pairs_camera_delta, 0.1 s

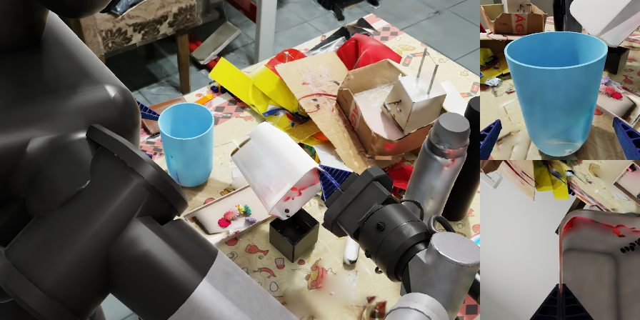R 136 17 976, -37 -48 79, -66 74 13, 3. L -164 -46 1141, 98 20 0, -14 71 -69, 103. Camera 875, 0 -70 -71

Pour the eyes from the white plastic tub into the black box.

R: position x=+5 y=+4 z=-2 rotation rx=+1.6 ry=-1.1 rz=+1.6 grip=-3 | L: position x=+0 y=-2 z=-2 rotation rx=+0.1 ry=+0.0 rz=+0.1 grip=+1
